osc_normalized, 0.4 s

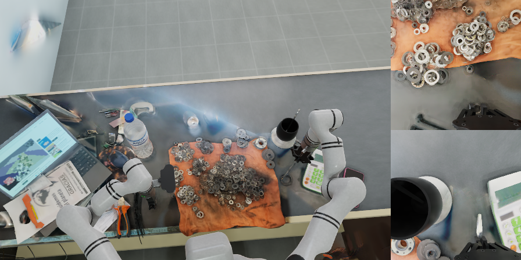R 401 -400 48, 0 -1 -100, -76 -65 0, 6. L 314 188 8, 0 0 -100, -100 0 0, 17. Camera 9 32 1128, 47 -3 -88, -12 -99 -2

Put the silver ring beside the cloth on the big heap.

[0.000, 0.000, 0.000, 0.000, 0.000, 0.000, 1.00, -0.003, 0.000, 0.261, -0.004, -0.003, 0.002, 0.60]
